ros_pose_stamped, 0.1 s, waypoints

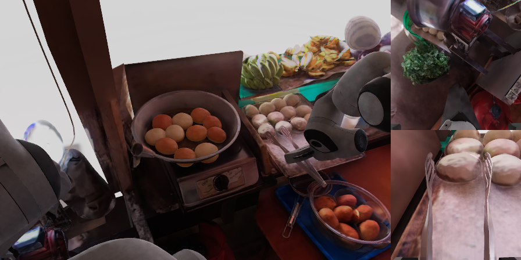R 539 -268 75, 61 27 -74, 32 -94 -8, 57. L 154 512 408, 0 -1 -100, 75 -66 0, 78. Camera -242 279 983, 72 -15 -67, -20 -98 0
right_pose: {position: {x: 0.5389, y: -0.2676, z: 0.0752}, orientation: {x: -0.923, y: -0.138, z: -0.346, w: 0.095}}
right_gripper: {position: 0.0570}
left_pose: {position: {x: 0.1541, y: 0.5120, z: 0.4076}, orientation: {x: 0.911, y: 0.413, z: -0.001, w: 0.003}}
left_gripper: {position: 0.0780}

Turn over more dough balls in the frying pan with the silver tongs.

right_pose: {position: {x: 0.5301, y: -0.2707, z: 0.0657}, orientation: {x: -0.927, y: -0.128, z: -0.343, w: 0.085}}
right_gripper: {position: 0.0558}
left_pose: {position: {x: 0.1541, y: 0.5121, z: 0.4076}, orientation: {x: 0.910, y: 0.414, z: -0.001, w: 0.002}}
